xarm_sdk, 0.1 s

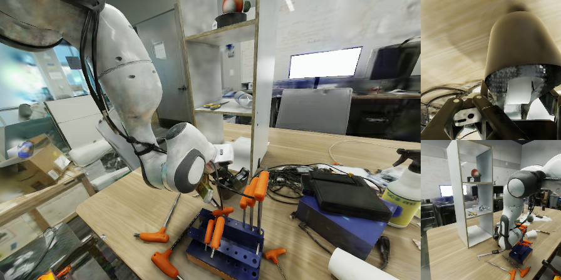R 629 -64 65, 52 -22 -82, 40 91 2, 59. Camera 203 -278 479, 73 53 -42, 55 -83 -8
arm.set_servo_cartesian([628.6, -64.1, 65.1, 178.9, 34.4, 155.5])
arm.set_gripper_position(594)

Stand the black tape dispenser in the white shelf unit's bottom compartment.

arm.set_servo_cartesian([621.3, -66.5, 80.3, 180.0, 33.6, 156.3])
arm.set_gripper_position(191)
